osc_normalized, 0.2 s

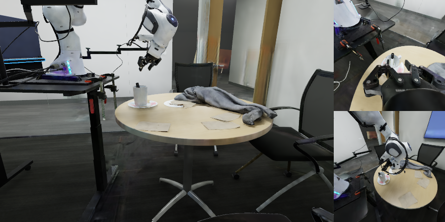R 437 -19 234, -48 53 -70, 74 68 1, 60. Camera 618 -1175 332, -4 95 -29, 100 4 0

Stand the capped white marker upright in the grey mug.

[-0.003, 0.001, -0.004, 0.000, 0.000, 0.000, -0.38]
